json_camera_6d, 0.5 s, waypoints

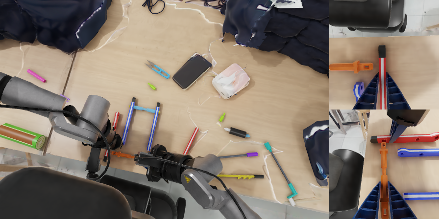R -83 184 867, -69 2 73, 20 -95 22, 13. L -210 135 884, -4 41 91, -98 -20 5, 12. Camera 911, 0 -22 -98
{"right": {"position": [-0.083, 0.184, 0.867], "rotation": [-0.697, -0.296, -0.653, 0.203, -0.955, 0.217], "gripper": 0.013}, "left": {"position": [-0.210, 0.135, 0.884], "rotation": [-0.204, 0.888, -0.413, -0.978, -0.203, 0.046], "gripper": 0.012}}

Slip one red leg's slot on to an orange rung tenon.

{"right": {"position": [-0.084, 0.185, 0.874], "rotation": [-0.695, -0.297, -0.655, 0.204, -0.955, 0.216], "gripper": 0.000}, "left": {"position": [-0.209, 0.135, 0.885], "rotation": [-0.203, 0.888, -0.412, -0.978, -0.203, 0.046], "gripper": 0.000}}
